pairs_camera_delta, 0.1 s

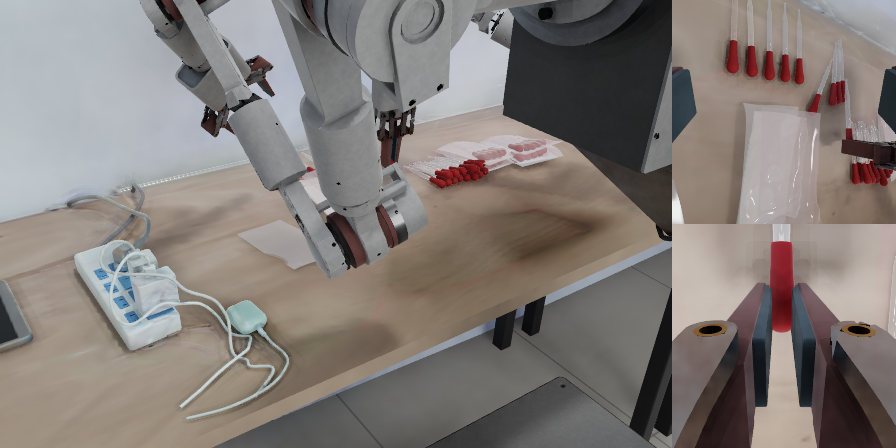R 99 -121 1229, -4 83 55, 86 -26 45, 8. L -136 -181 1085, 24 22 94, 63 -78 2, 77. Camera 569, -1 -86 -50

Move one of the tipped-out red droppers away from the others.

R: position x=+14 y=-39 z=+77 rotation rx=+0.5 ry=+0.0 rz=-0.1 grip=-5 | L: position x=+0 y=+0 z=+0 grip=+1
